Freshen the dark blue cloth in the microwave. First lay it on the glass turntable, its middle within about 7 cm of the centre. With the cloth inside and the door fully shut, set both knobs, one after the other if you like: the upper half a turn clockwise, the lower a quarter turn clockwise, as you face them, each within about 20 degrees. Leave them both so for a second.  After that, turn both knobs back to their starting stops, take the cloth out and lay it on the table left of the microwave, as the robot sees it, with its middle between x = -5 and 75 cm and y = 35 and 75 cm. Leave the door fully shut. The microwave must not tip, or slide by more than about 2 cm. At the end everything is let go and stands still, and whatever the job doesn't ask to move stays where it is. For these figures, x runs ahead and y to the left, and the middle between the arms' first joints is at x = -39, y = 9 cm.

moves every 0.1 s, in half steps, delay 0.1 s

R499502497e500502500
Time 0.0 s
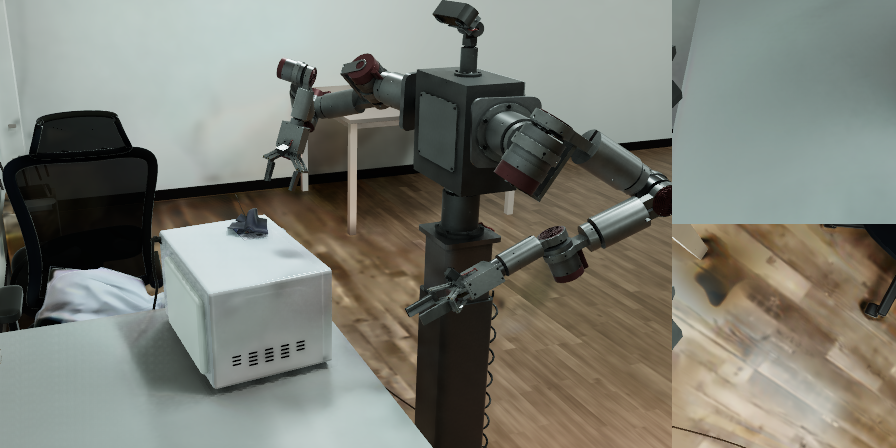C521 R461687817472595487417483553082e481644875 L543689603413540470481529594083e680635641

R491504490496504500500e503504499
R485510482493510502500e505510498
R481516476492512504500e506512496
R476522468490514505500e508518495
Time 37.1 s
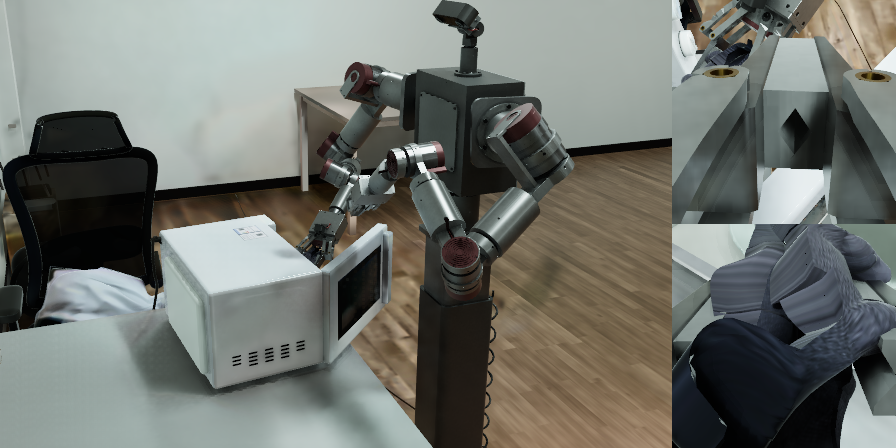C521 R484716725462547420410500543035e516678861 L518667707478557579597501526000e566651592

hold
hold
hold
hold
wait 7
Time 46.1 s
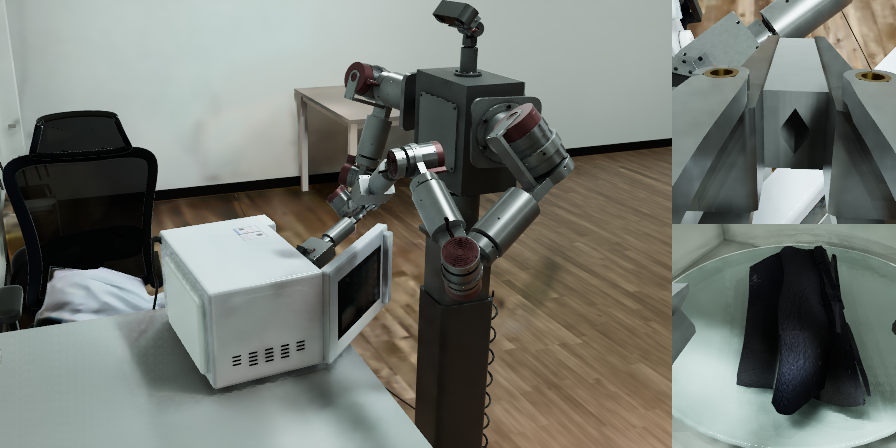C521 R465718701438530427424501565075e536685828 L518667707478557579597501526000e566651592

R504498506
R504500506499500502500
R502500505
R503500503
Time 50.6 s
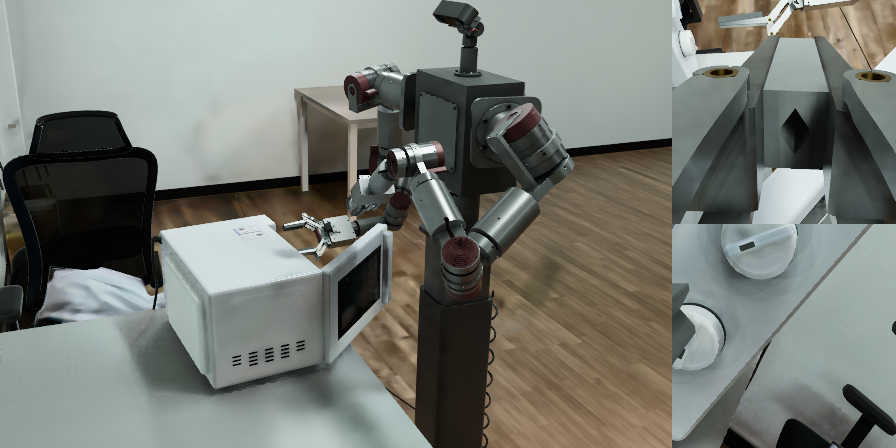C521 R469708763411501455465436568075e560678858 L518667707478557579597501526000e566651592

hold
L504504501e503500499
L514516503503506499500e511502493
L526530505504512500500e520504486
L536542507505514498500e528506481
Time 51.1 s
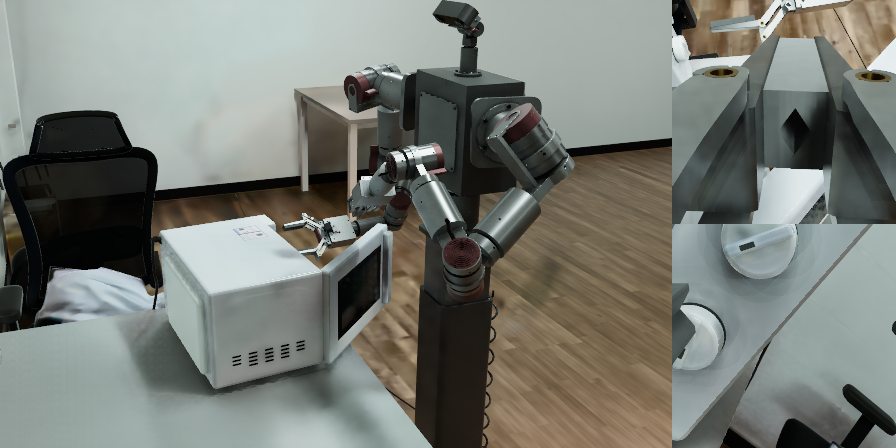C521 R469708763411501455465436568075e560678858 L520669708481556581598502521000e569651590

L541550505508516496500e536506477
L540552502511514498500e542504473
L535554498512508496500e547504471
L531556492512504496500e546502472
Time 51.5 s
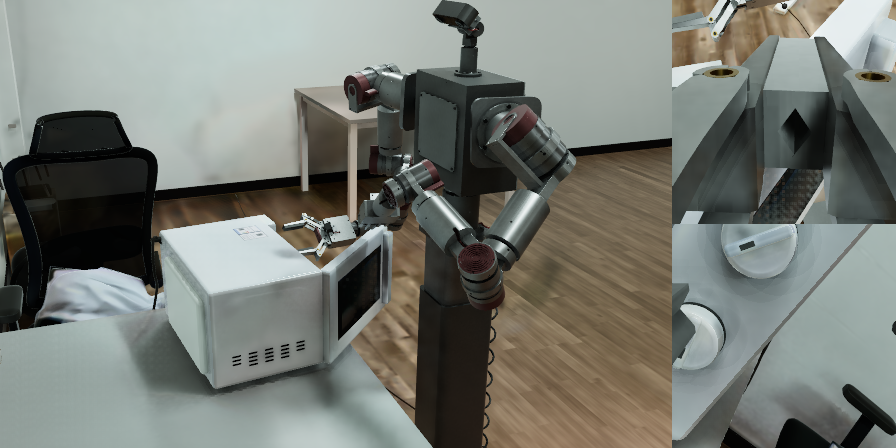C521 R469708763411501455465436568075e560678858 L528680709491549586599501510000e576652585

L524554487511500498500e546498474
L517552483509496499500e543496477
L511548481506494500500e535496481
L506538483504494500500e526496486
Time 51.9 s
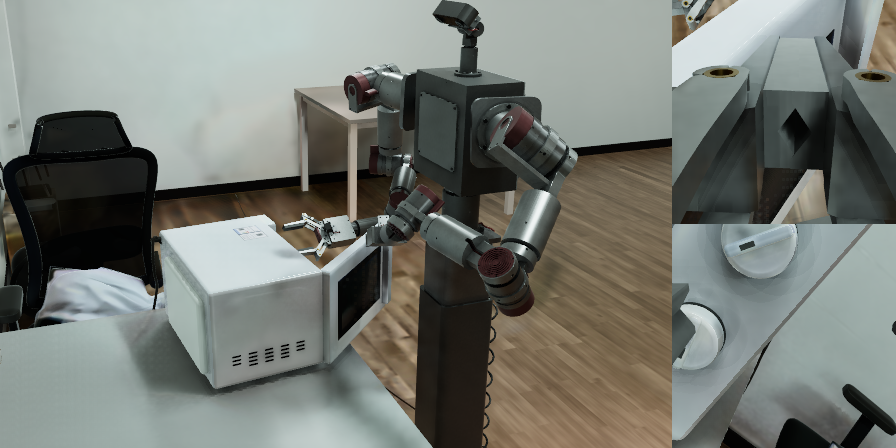C521 R469708763411501455465436568075e560678858 L532689707490543590599502510000e584652581

L502524488e514498492
L500512494e505500498
hold
hold
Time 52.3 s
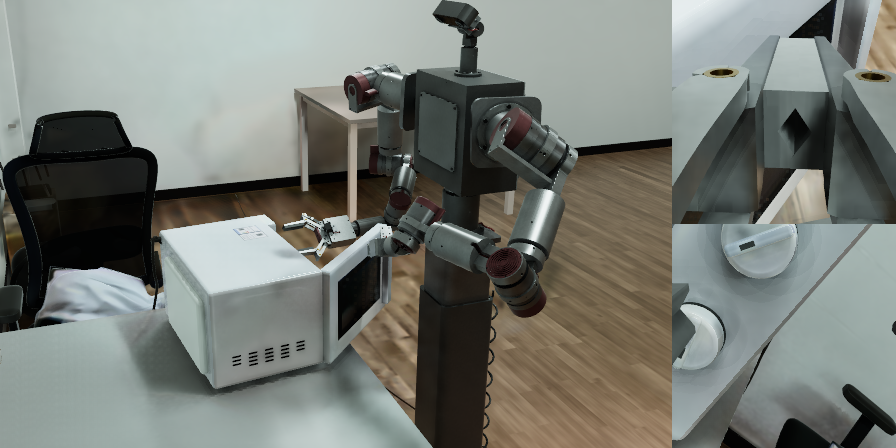C521 R469708763411501455465436568075e560678858 L532693705489542590599501512000e587652580

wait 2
R500500500517498511500 L491502507500496500500
R500500500535498520500 L480504514500492500500
R499500502542500520500 L477504515500492500500
R500500500542500520500 L477504515500494500500
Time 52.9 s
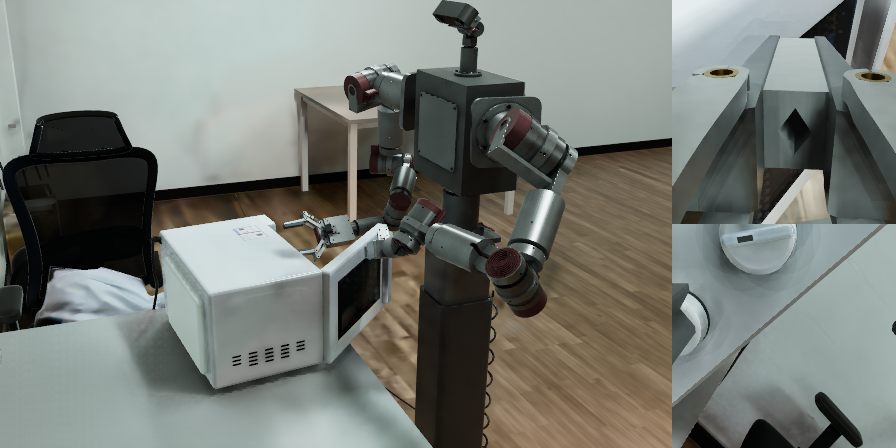C521 R468708763411500455474419552075e561677858 L529694706484543589598500518000e586652580

R502500501525500513500 L485504512499496502500
R502500501521500512500 L483502511499492502500
R500500500529500515500 L476502513500490500500
R500500500529500513500 L475500514499490502500
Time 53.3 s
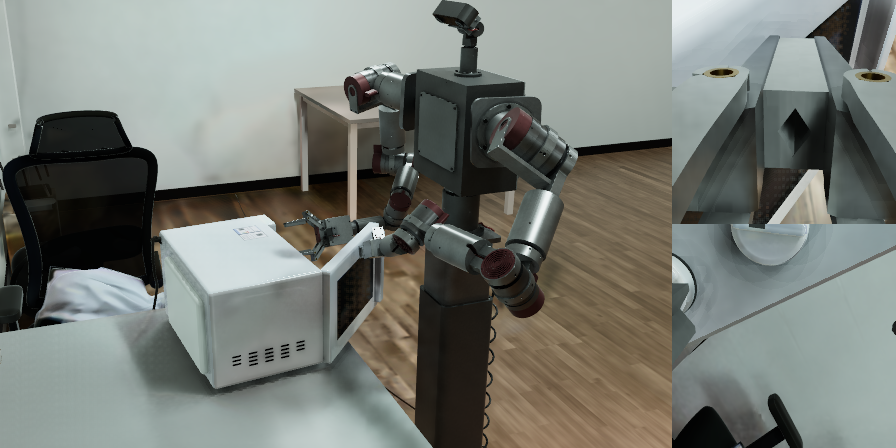C521 R468708763411500455484407533075e564677857 L524695709479543588597500523000e585654582

R500502500529500513500 L475500516500488500500
R502502501529500515500 L475502514501490503500
R501500498527500514500 L478502513501490503500
R501500498530500516500 L478500513500488500500
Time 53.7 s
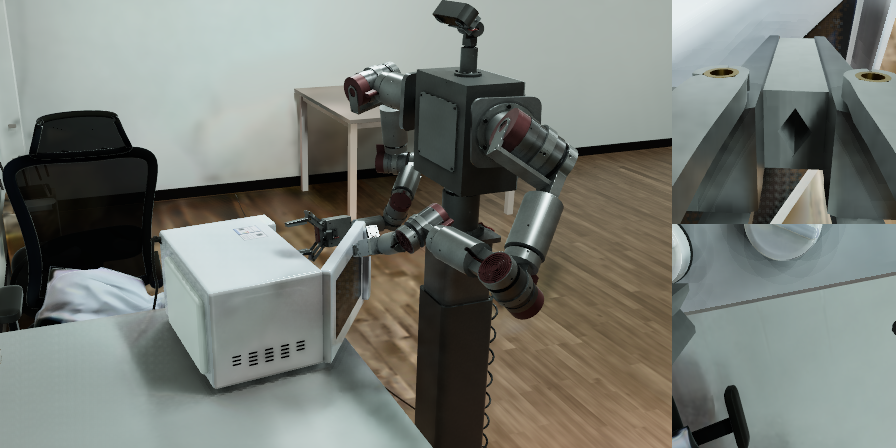C521 R468708763411500455495401511075e566676856 L519695711472543586595500532000e585657586

R500500500532500516500 L476500513499488502500
R502500501532500516500 L474500512499488502500
R502500501534500517500 L474500512500488500500
R500502500534500517500 L474498512500486500500
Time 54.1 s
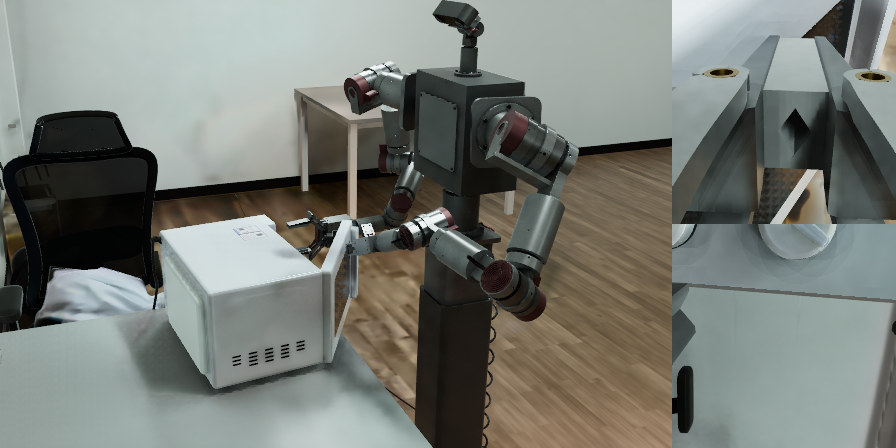C521 R468708763411500455508402485075e568675854 L513695714463543583591501540000e588663591

R500502500520500510500 L484500509500490500500
R503500499520500510500 L486500508502492501500
R501500498530500516500 L476500506500488500500
R500500500534500517500 L474500507500488500500
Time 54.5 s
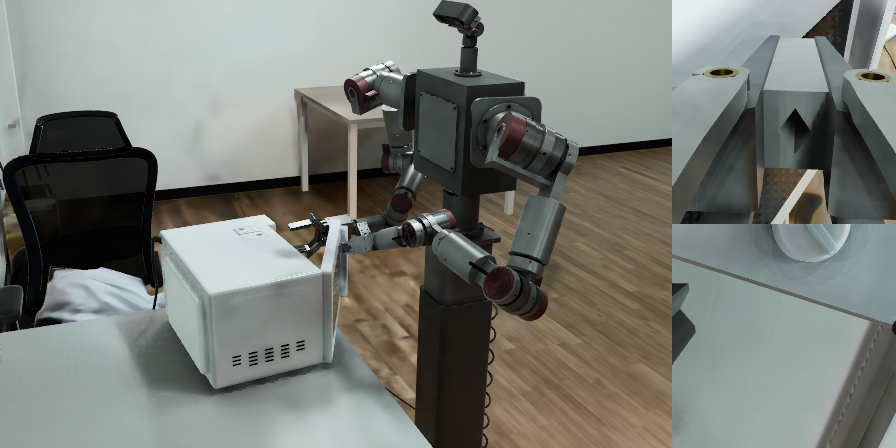C521 R468708763411500455518408465075e571674853 L509695715456543579588501548000e590669597

R500500500534500517500 L473498509502488501500
R502500501532500516500 L474500507500486500500
R502500501520500510500 L485500507500490500500
R501500498520500510500 L483498505500492500500
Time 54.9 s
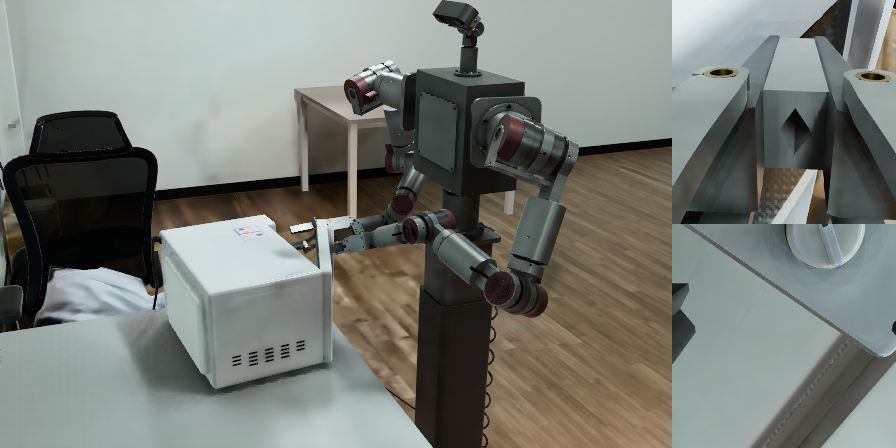C521 R468708763411500455527421446075e573673851 L504695716449542575583501555000e593674605

R501500498530500516500 L476500502500488500500
R500500500534500517500 L471498502502486501500
R500502500534500517500 L473498505502486501500
R502502501532500516500e503500497 L473498505500486500500
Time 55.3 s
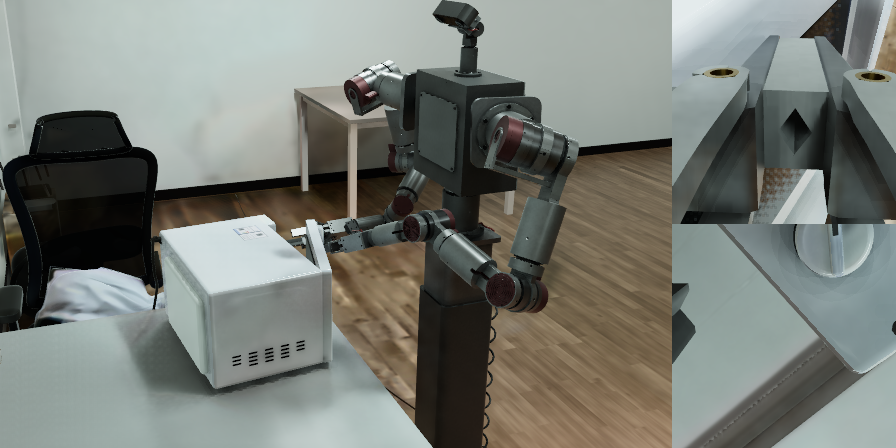C521 R468708763411500455536441428075e575672849 L498695716442542570577501563000e595677612

R503500499520500510500e497502501 L483500505501492498500
R497500501505500504500 L482500502500492500500
L475498499500488500500
L472498500502486501500
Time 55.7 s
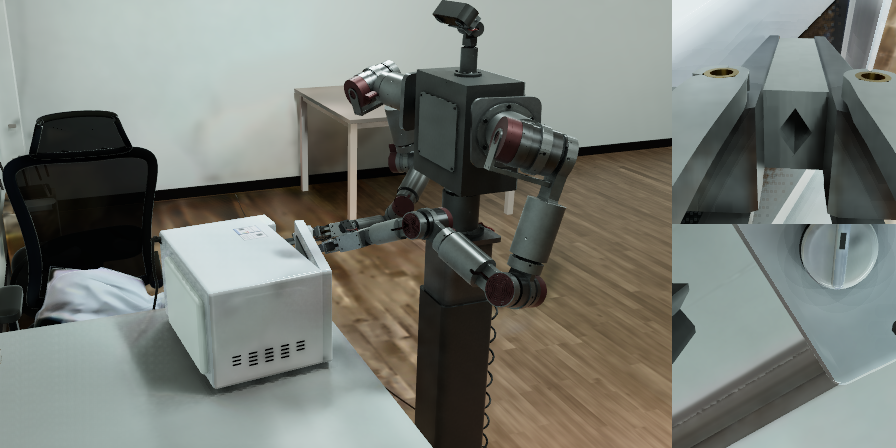C521 R468708763411500455539450423075e575672849 L493695716437542565572501569000e596679619

L472498500502486501500
L478500501500490500500
L483498500500494500500
L485498499500494500500
